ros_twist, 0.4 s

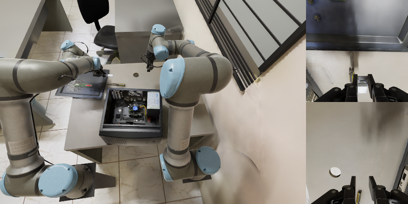R 661 -123 188, 0 13 -99, -100 0 0, 27. L 709 210 97, -4 -52 -86, 99 -10 1, 21. Camera -59 -14 980, 48 -12 -87, -13 -99 6

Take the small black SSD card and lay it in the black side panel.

right_twist: {linear: {x: 0.000, y: 0.000, z: 0.000}, angular: {x: 0.00, y: 0.00, z: 0.00}}
right_gripper: {position: 0.027}
left_twist: {linear: {x: -0.089, y: 0.383, z: -0.066}, angular: {x: -0.10, y: 0.02, z: -0.13}}
left_gripper: {position: 0.000}
